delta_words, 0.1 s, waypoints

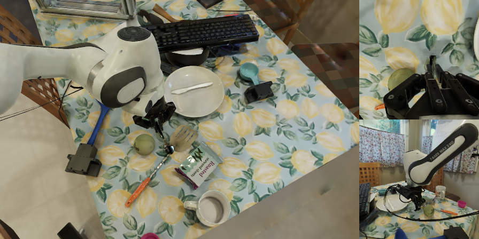R -68 679 313, 6 98 -17, 92 1 40, 10. Camera 717, 0 89 45, 100 0 0

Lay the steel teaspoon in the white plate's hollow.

R left 3 up 32 near 3 cw 1 close 10
